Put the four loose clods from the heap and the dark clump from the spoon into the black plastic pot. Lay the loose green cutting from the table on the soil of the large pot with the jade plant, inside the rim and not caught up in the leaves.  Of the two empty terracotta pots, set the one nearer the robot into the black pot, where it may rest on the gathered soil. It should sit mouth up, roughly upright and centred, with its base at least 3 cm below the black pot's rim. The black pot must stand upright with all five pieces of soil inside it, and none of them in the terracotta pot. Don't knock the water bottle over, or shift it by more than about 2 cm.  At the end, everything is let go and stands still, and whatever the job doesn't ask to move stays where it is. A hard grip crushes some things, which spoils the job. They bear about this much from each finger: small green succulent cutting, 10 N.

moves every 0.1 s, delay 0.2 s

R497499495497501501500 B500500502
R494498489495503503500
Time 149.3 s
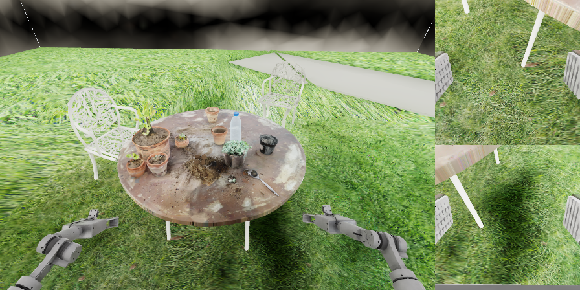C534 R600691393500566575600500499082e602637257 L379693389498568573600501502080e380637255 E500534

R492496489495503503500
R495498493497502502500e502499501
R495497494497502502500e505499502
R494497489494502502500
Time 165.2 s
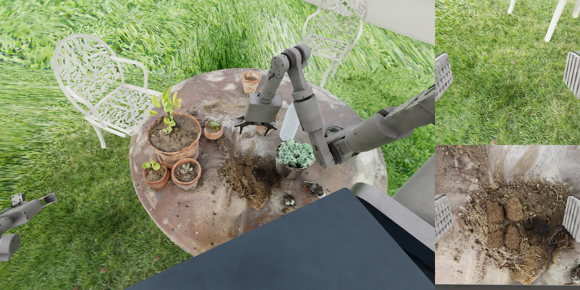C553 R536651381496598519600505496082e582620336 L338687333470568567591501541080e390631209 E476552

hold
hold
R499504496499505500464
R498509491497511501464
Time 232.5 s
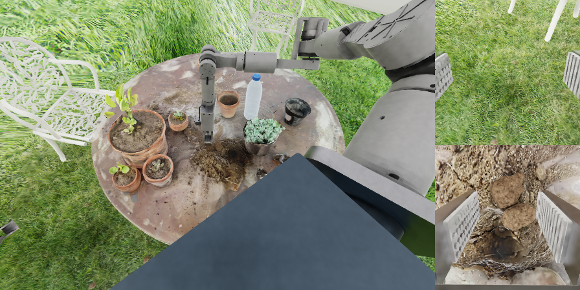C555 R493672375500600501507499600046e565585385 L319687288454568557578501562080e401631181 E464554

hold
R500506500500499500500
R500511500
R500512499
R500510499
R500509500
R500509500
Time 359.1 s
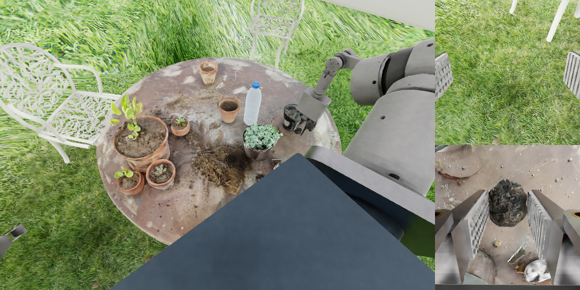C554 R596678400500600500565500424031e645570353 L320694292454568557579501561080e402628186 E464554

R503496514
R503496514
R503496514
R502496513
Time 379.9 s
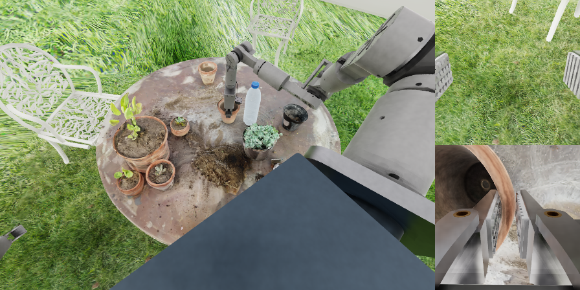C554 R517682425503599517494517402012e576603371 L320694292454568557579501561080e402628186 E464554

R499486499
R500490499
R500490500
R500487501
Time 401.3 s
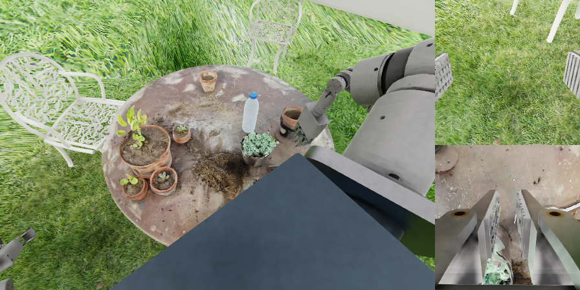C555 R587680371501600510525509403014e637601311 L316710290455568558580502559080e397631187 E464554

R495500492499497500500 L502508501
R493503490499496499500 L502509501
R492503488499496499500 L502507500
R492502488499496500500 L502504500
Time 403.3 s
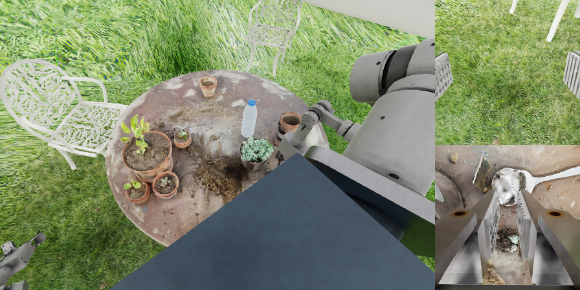C555 R574700361501600503551502414014e630607314 L319720293455568558580501560080e401629198 E464554

R493509495499496500500
R493509496499497500500
R495507496
R495506497500498500500
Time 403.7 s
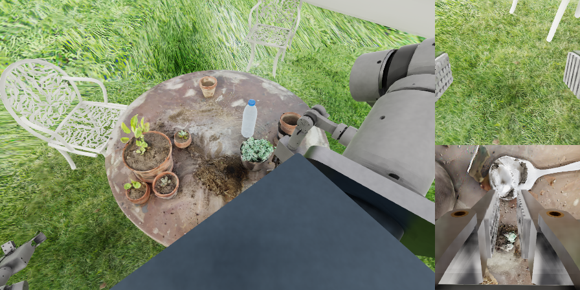C555 R571704359500600502556501417014e628609314 L319720293455568558580502560080e401629199 E464554

R496507497e499501505
R496507498499498500500e499501505
R497506498
R497505499500498500500
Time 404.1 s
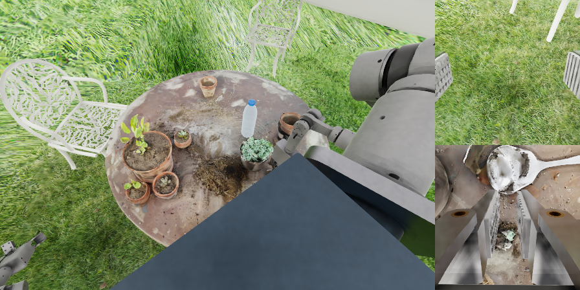C555 R569708357500600501558501418014e627610314 L319720293455568558580501561080e401629199 E464554

R497505498
R497504498
R498504498500499500500
R498503499
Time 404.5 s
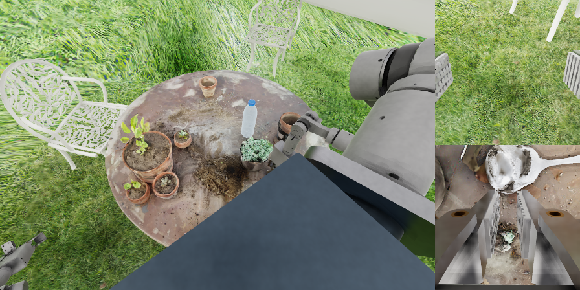C555 R568710357501600501559500420014e626611315 L319720293455568558580501561080e401629199 E464554

R498503499499499500500
R498503499e501500505
R498503499500499500500
R499503499
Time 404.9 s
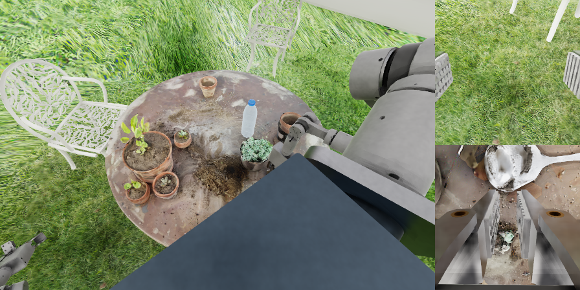C555 R567712356501600500561500421014e625611315 L319720293455568558580501561080e401629199 E464554

R498503499500499500500
R498503499
R498503499500499500500
R498503498
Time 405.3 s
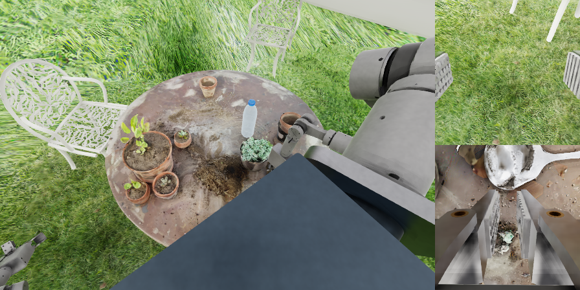C555 R567713356501600500561500421014e624611316 L319720293455568558580501561080e401629199 E464554

R498503499499498500500
R499502499
hold
hold
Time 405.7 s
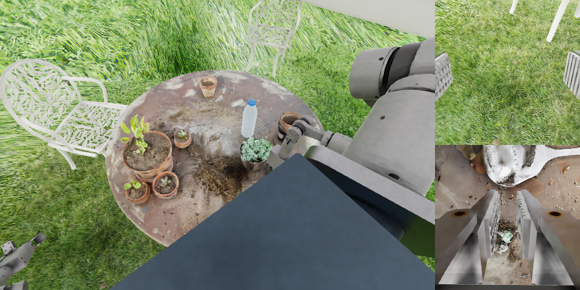C555 R566714355501600500563499422014e624612316 L319720293455568558580501561080e401629199 E464554

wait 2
R498505499
R496510497
R495512496
R495513496
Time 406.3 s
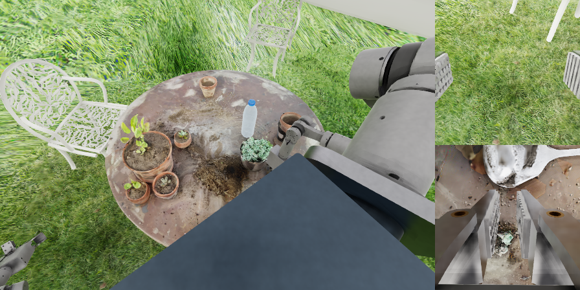C555 R566716355501600500563499422014e623612316 L319720293455568558580501561080e401629199 E464554

R495513496
R496508497
R498508499
R499511500
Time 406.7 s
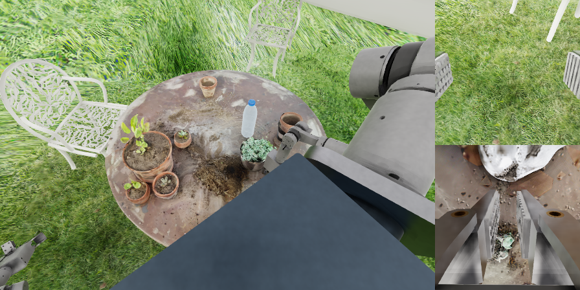C555 R564721354501600499563499422014e620614315 L319720293455568558580501561080e401629199 E464554

R500511499
R500510499
R500508499
R499504500
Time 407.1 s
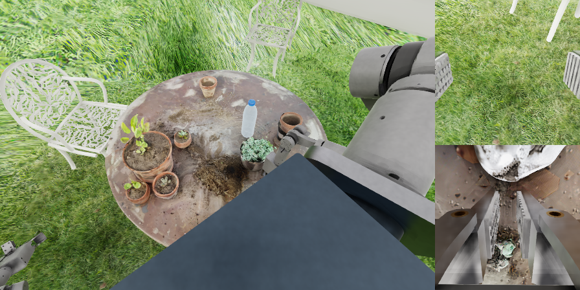C555 R563725353501600500563499422014e618616314 L319720293455568558580501561080e401629199 E464554

hold
R503500502
R505500504
R506499504
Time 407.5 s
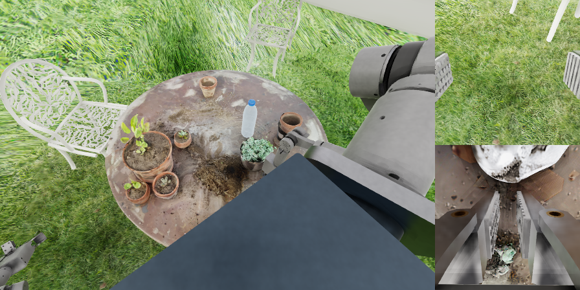C555 R563727353501600499563499422014e617616314 L319720293455568558580501561080e401629199 E464554

R505499504
R505500504
R504500504
R504500503
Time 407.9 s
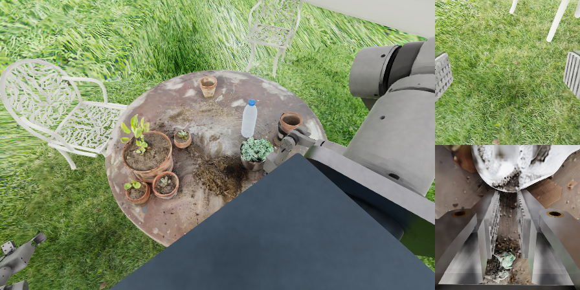C555 R565727355500600499563499423014e618615315 L319720293455568558580501561080e401629199 E464554

R503499503
R504499502
R504500502
R503500503
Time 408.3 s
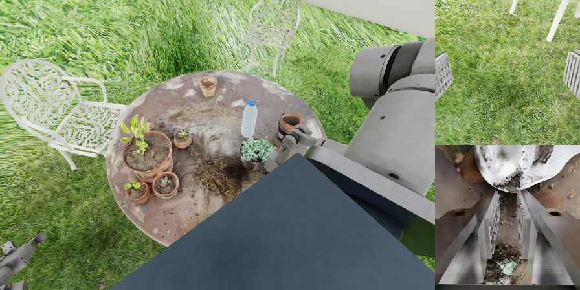C555 R566727356500600499563499423014e619615316 L319720293455568558580501561080e401629199 E464554

R503499503
R502499502
R502500502
R503500502
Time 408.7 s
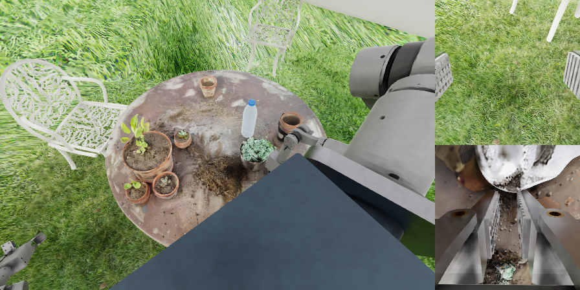C555 R567727357500600499563499423014e620614316 L319720293455568558580501561080e401629199 E464554

R503500503
R504499503
R503499503
R502500502
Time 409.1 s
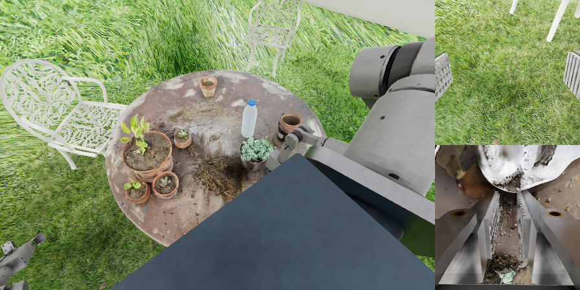C555 R569727358500600499563499423014e620614317 L319720293455568558580501561080e401629199 E464554

hold
hold
hold
hold
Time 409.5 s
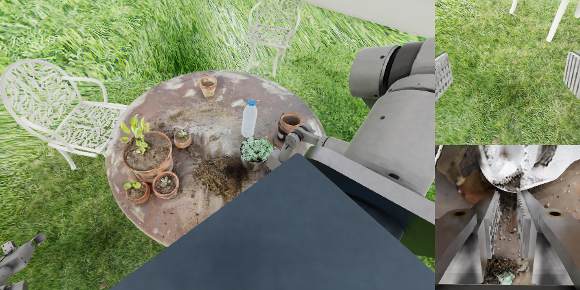C555 R569727358501600499563499423014e621614317 L319720293455568558580501561080e401629199 E464554

R500494497
R499489495
R498487494
R498487494
R499490496
R502492494
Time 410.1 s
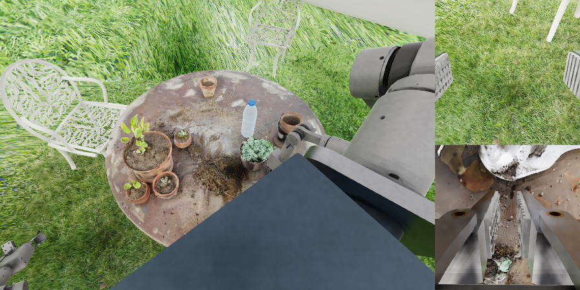C555 R568723357500600499564499423014e622613316 L319720293455568558580501561080e401629199 E464554

R506492492
R507491491500501500500
R507491491
R507491490
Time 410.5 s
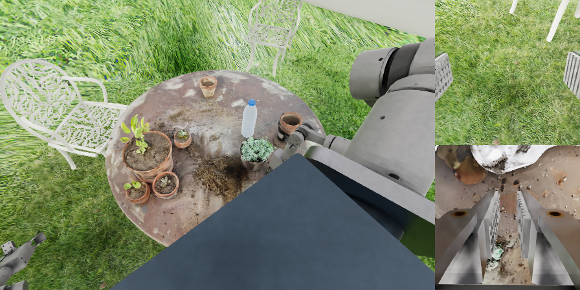C555 R570719354500600499564499423014e625611314 L319720293455568558580501561080e401629199 E464554

R508491490
R506494493
R507497493
R510498492501501500500
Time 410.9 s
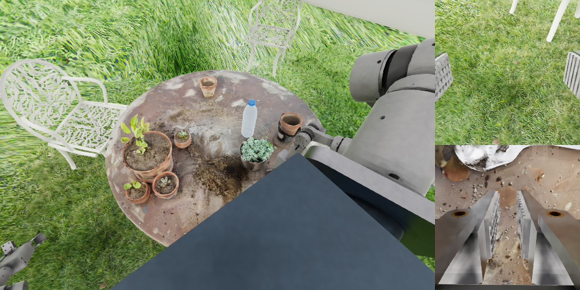C555 R573716350500600499563499422014e629608311 L319720293455568558580501561080e401629199 E464554

R512499490
R511499489
R510499490500501500500
R509499491
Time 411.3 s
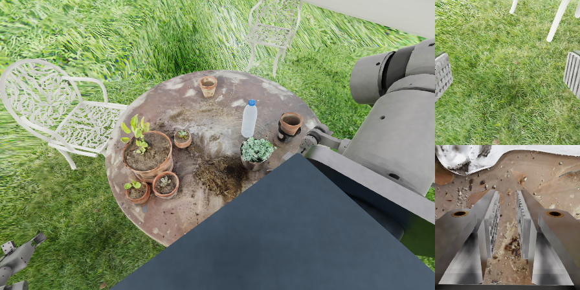C555 R577715347500600500563500422014e632606307 L319720293455568558580501561080e401629199 E464554

R509499492
R506499494
R506499495500501500500
R506499495
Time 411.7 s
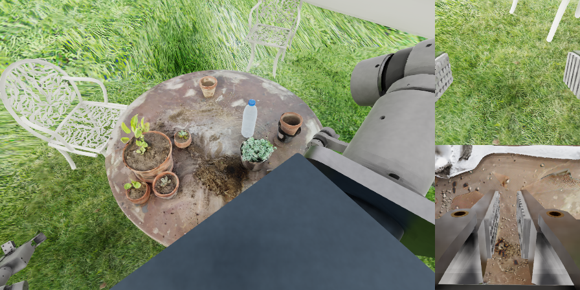C555 R580715343500600500562500421014e635603304 L319720293455568558580501561080e401629199 E464554

R506500495
R505500495
R505499495
R505499496
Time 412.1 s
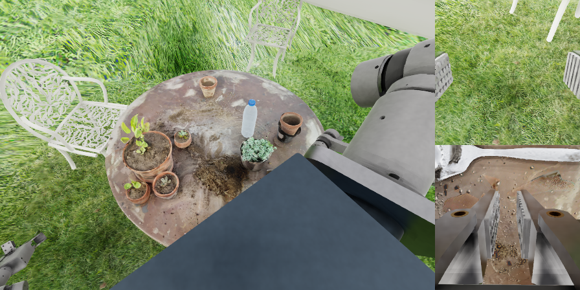C555 R583715341500600500561500421014e636602302 L319720293455568558580501561080e401629199 E464554

R504500496500501500500
R504500496
R503499497
R503499497
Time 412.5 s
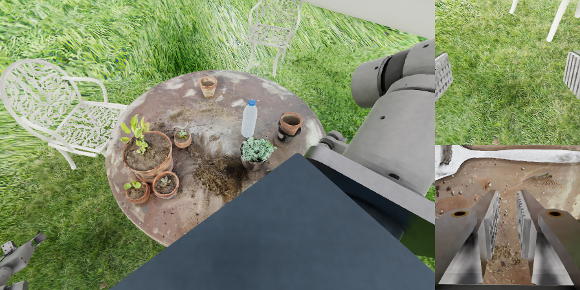C555 R584715340500600500561500421014e637600300 L319720293455568558580501561080e401629199 E464554

R503500497
R504500497
R503499497
R503499497
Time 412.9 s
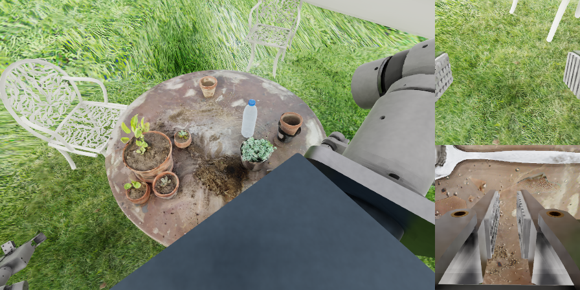C555 R585715339500600501560500420014e638599299 L319720293455568558580501561080e401629199 E464554

R503500497
R503500497
R503499497
R503499498500501500500
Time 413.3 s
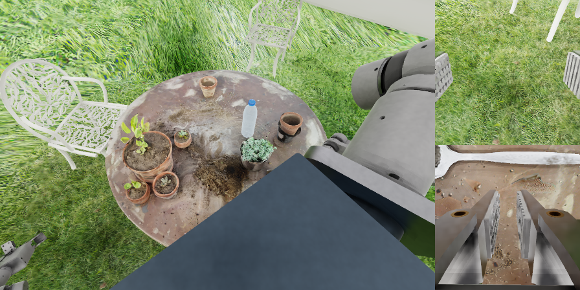C555 R587714338500600501560500420014e639598298 L319720293455568558580501561080e401629199 E464554

hold
hold
hold
hold
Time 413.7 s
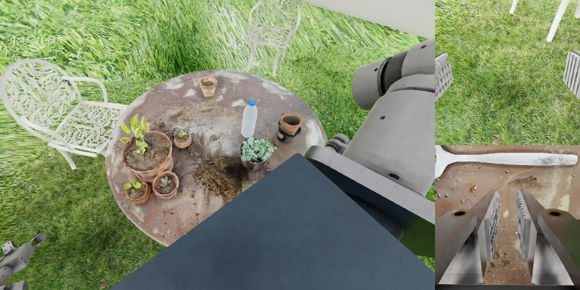C555 R588714337500600500560500420014e639598297 L319720293455568558580501561080e401629199 E464554

R501506501
R503511501
R504513502
R504513501
R504513501
R502508501
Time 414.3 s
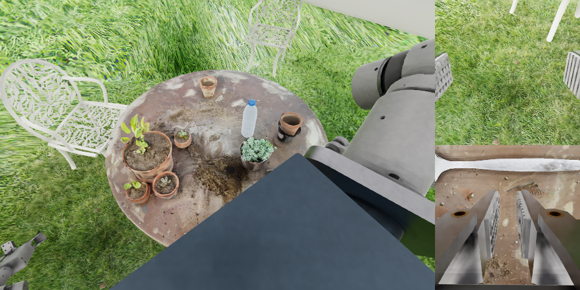C555 R589719338500600501560500420014e638599297 L319720293455568558580501561080e401629199 E464554

R501508500
R500511500
R500512500
R500511500
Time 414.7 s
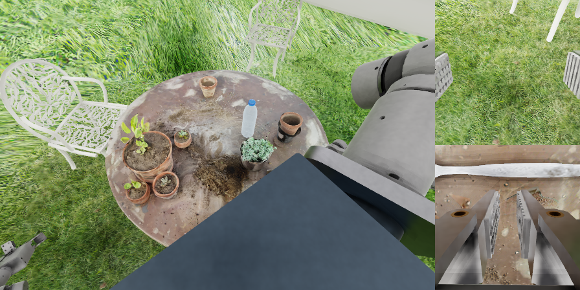C555 R590723338500600501560500420014e637600298 L319720293455568558580501560080e401629199 E464554

R500508500
R500504500
hold
R503500502
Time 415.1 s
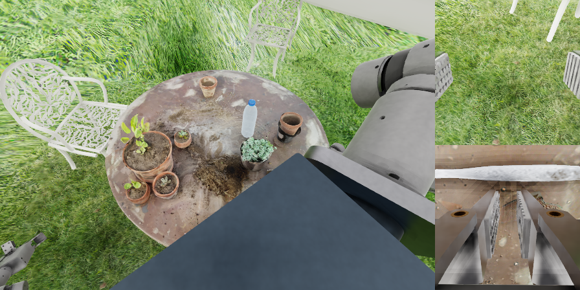C555 R590727338500600501560500420014e635602298 L319720293455568558580501560080e401629199 E464554

R505499504
R506499504
R505500503500497500500
R505500502500496500500
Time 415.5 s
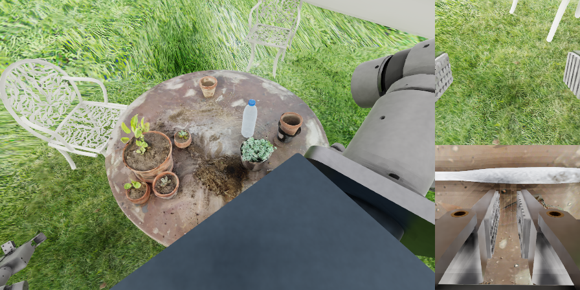C555 R591727339500600500560500420014e636602299 L319720293455568558580501560080e401629199 E464554

R505499503500496499500
R505499503500496499500
R503500502
R503500501500498500500
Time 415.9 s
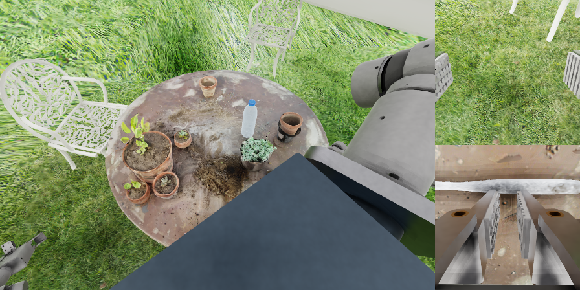C555 R593727340500600501564500423014e637601301 L319720293455568558580501560080e401629199 E464554

R503500502500497500500
R503500502
R503500502500498500500
R503499502500497500500
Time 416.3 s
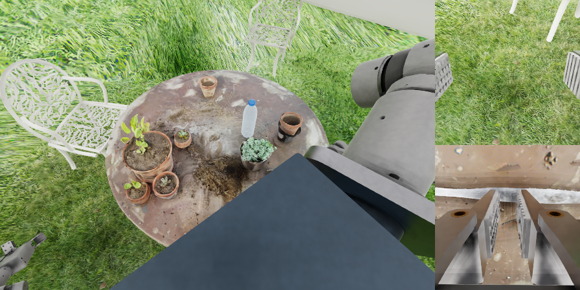C555 R594727341501600501566500425014e638600302 L319720293455568558580501560080e401629199 E464554

R503499502500497500500
R503500502500497500500
R504500502500497500500
R503499502
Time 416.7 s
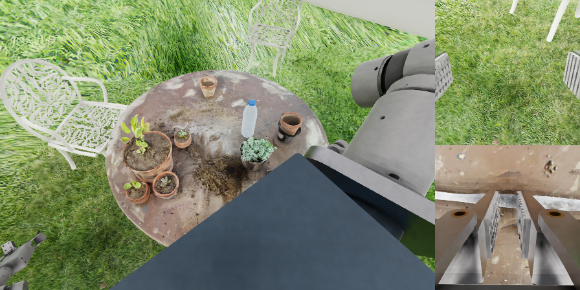C555 R595727342501600501569500428014e639599304 L319720293455568558580501560080e401629199 E464554

R503499502500497500500
R503500502500496500500
R503500502
R502500501
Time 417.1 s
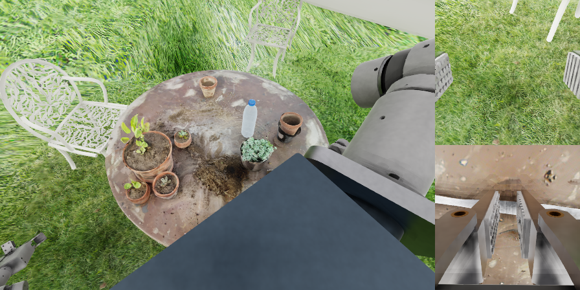C555 R596727343500600501572500431014e640598306 L319720293455568558580501560080e401629199 E464554

hold
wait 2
R498498497
R496497495
R495498495
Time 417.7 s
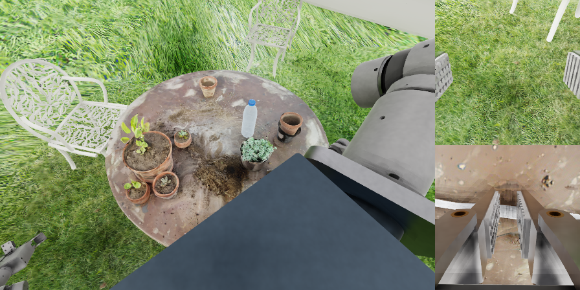C555 R597727343501600501574500432014e640597306 L319720293455568558580501560080e401629199 E464554

R496498496
R496498496
R497498496
R497498497
